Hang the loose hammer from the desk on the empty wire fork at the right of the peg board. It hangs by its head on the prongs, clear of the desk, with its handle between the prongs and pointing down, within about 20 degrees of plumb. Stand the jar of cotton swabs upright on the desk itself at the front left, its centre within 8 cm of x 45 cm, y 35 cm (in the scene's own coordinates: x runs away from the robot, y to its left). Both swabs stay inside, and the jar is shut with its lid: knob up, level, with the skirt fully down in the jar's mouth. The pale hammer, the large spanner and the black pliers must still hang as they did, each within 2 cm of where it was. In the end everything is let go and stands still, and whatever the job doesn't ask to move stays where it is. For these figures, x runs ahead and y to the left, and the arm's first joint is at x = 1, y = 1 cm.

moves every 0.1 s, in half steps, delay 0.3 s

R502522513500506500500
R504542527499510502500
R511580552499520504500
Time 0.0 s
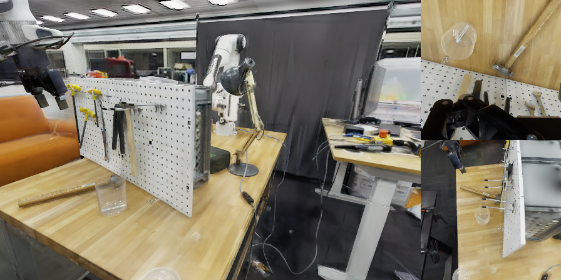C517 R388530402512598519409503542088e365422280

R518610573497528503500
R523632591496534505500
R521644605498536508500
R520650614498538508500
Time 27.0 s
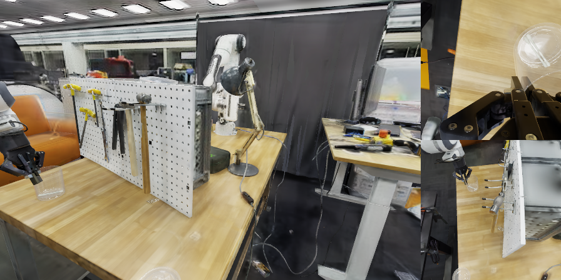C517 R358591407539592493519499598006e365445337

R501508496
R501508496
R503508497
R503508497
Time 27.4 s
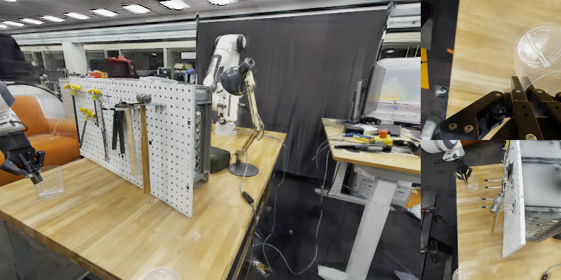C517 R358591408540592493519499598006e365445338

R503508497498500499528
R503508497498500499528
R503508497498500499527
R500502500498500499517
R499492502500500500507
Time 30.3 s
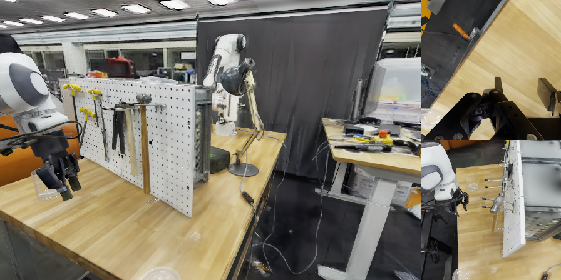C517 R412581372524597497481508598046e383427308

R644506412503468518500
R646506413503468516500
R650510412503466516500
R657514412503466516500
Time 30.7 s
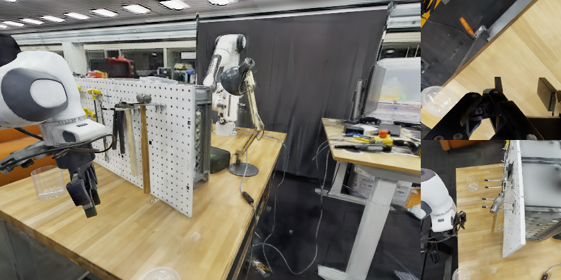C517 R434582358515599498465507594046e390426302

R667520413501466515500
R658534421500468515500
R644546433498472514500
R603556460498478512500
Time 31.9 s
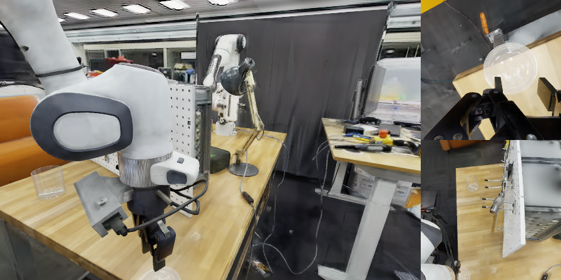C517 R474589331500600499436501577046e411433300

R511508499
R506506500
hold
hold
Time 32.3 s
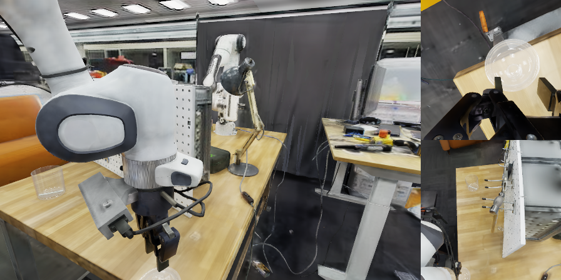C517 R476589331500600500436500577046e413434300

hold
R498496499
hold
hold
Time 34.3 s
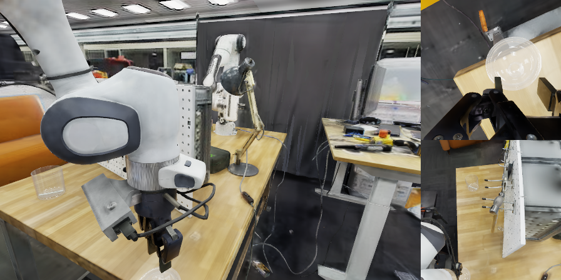C517 R477590331499600500436500577046e414435300

R504570508
R506570508
R510562509
R515552511
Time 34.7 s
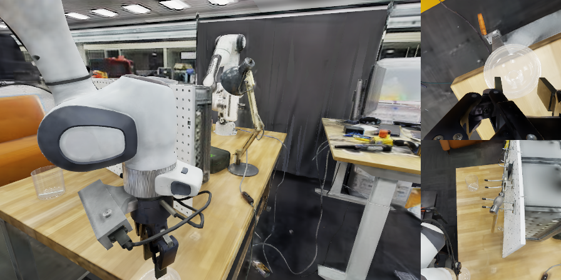C517 R474593331498600500437499577046e416436301

R519542512
R521536513
R519530512
R519526512
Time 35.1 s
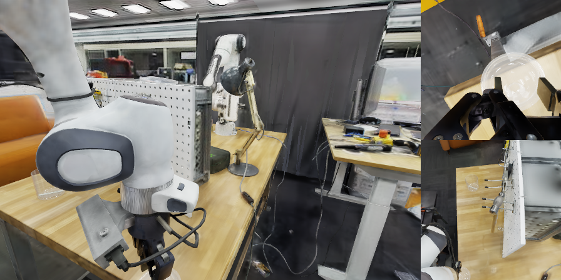C517 R473600330497600500437499577046e420439302

R520522511
R520520511
R518520510502500494460
R518520510502500494460
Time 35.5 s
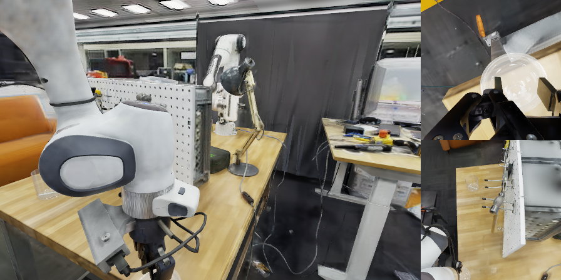C517 R473602330497600500437498577046e421441303

R514518509499500496460
R509514505499500497467
R505508504498500499477
R501500503500502500480
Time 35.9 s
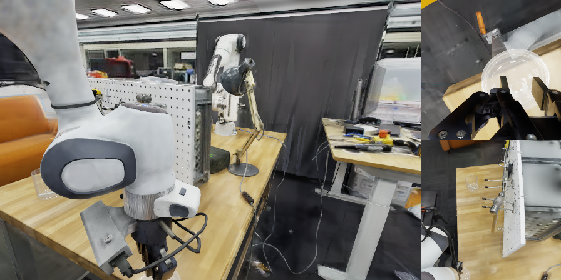C517 R475603331499600500437499577028e422442304

R500500500500502500480
R500500500500502500480
hold
hold
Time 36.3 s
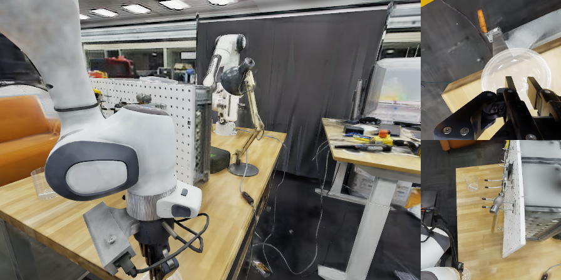C517 R475603332500600500436500577020e423442305

hold
hold
hold
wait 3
R487476506
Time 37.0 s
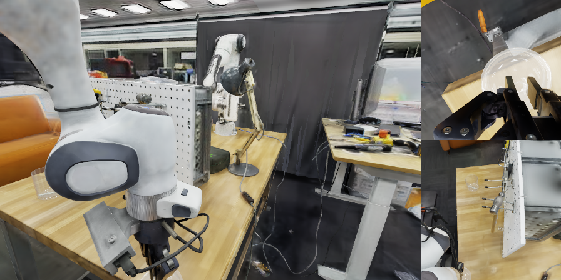C517 R476603332500600500437500577020e423443305

R479450514
R438436543
R398422568
R360422583
R341424590
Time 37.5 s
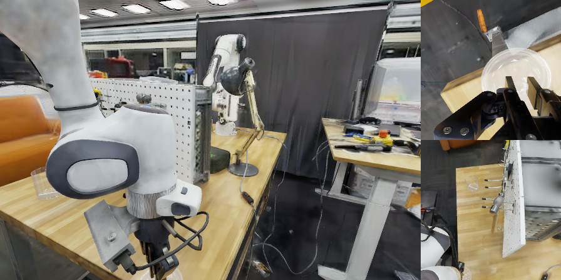C517 R475602333500600500437500578020e421442305

R336428586
R338430580
R343434576
R348436575
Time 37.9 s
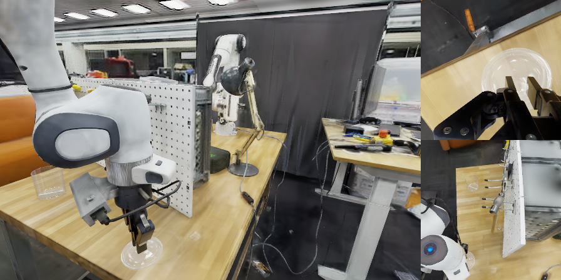C517 R459595349501600501437500578020e410436309

R351438572
R353438572
R357440572
R360440570
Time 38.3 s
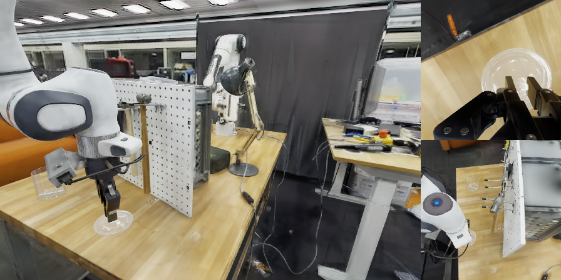C517 R436589365500600502437499578020e398431311

R365442574
R368442577
R371444580
R372446583
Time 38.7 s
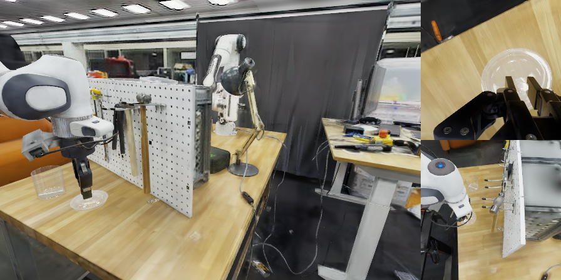C517 R413582379499600502437498578020e388429311

R374450585494498498490
R375456588494498498490
R376470590494498498490
R376486592494498498490
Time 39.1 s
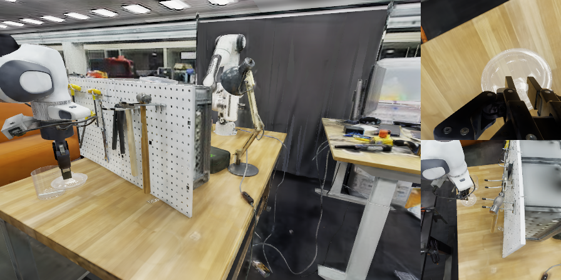C517 R392576394499600502437497578020e381428312

R389504584492500498490
R401516578492500498490
R430522560492500498490
R454524546494498498490
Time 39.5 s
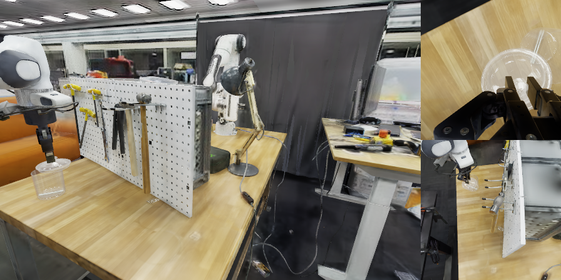C517 R371570408499600503437497578020e377430316

R481516527495498496490
R498506514495498496490
R507496504496498494490
R509490499496498494490
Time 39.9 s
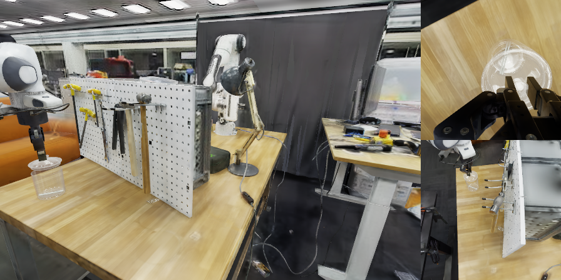C517 R358574417498600502437497578020e376435325

R510488495496498494490
R510488495496498494490
R508488494
R506490496
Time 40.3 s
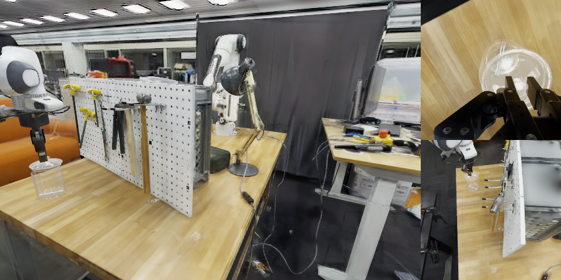C517 R357575419498600502437497578020e376436328

R504492495
R501494496
R499494496
R499496496
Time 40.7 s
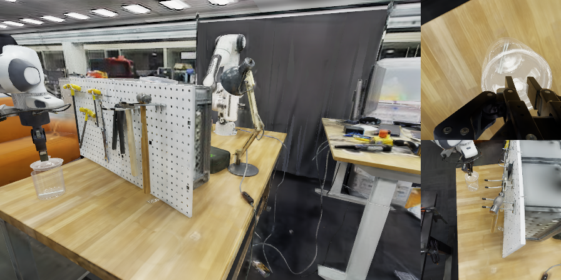C517 R358575419500600500437500578020e376436328

R499498496
R499500496
R499500496
R499500496
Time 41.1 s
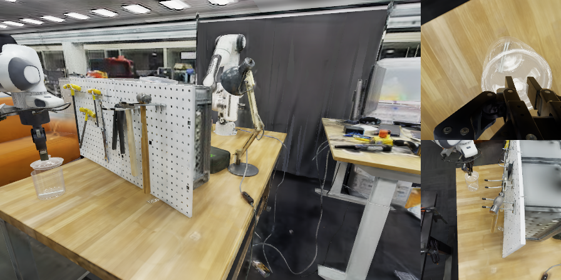C517 R358574419500600500437500577020e376436328

R499500496
R499500496
hold
hold
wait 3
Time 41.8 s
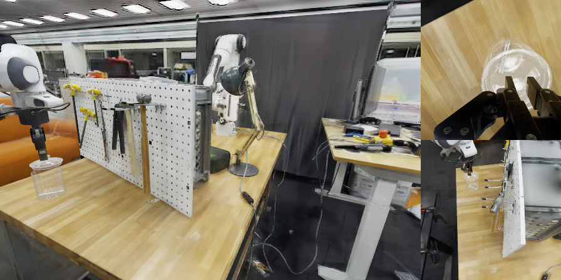C517 R358574418500600500437500577020e376436327

R496514499
R493524496
R493530496
R493532502
R493530508
R492530512
R493526515
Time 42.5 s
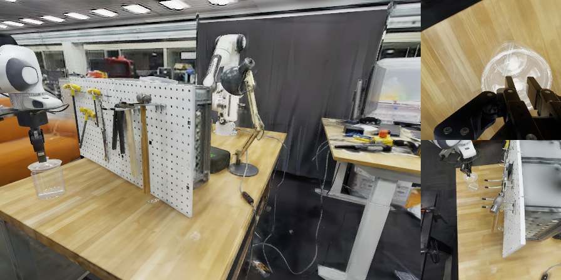C517 R358575416501600499437502578020e376436327

R493524515
R495520515
R495518515
R495516515
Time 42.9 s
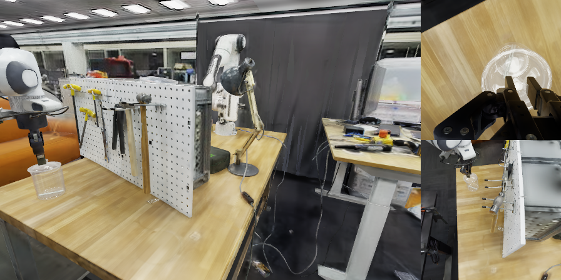C517 R358577416501600498437502578020e376436328

R495516515
R496516513
R499514510
R501508511
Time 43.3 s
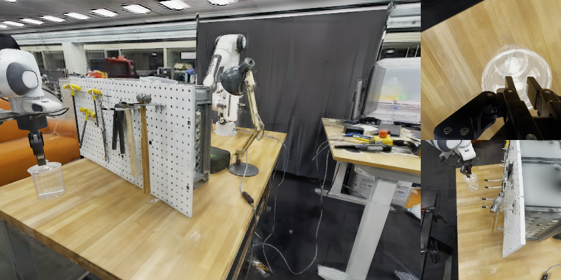C517 R358578416500600499437501578020e376437328

R500506506
R500506506
R501506504
R499506504
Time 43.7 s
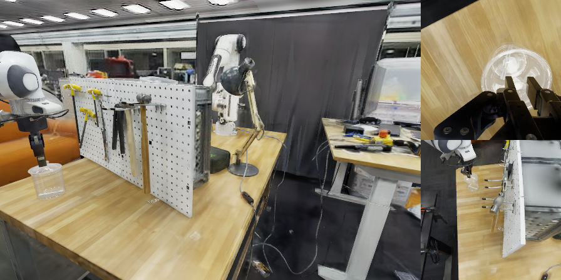C517 R357579417500600500437500577020e376438330

hold
R499498502
R500500500
R501506498
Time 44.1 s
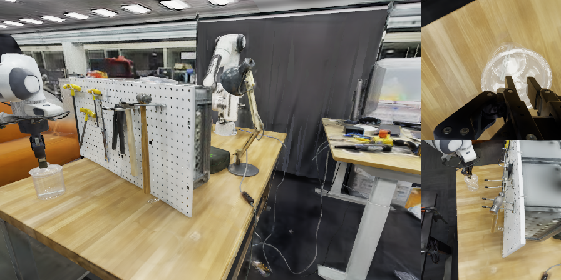C517 R357581417500600500437500577020e376438331

R501510498
R501510498
R501510496
R499508496
R499508496
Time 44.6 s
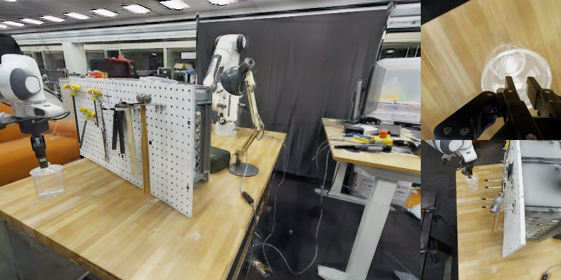C517 R357581418500600500437500577020e376439331

R499508496
R501508496
R501508496
R501508496
R501508496499500502530
R501508496499500502530
R501508496499500502530
R501504496500500500521
R501498498500500500512
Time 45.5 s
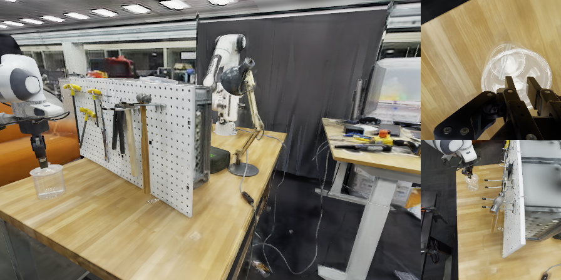C517 R357581418500600500437500577025e376439331

R500492500
R500492500
R500492500
R501492498
